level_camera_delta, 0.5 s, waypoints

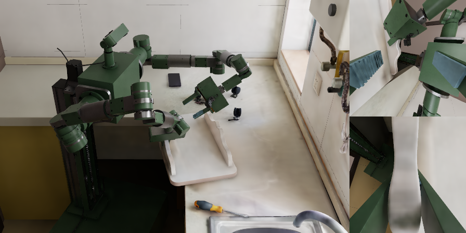R -45 1168 1498, -11 86 50, 98 0 21, 18. L 71 1006 1529, -83 52 -18, -51 -85 -11, 86. Camera 1226, 0 56 83, 100 0 0

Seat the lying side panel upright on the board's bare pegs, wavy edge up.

R500498500499500500550 L500500500
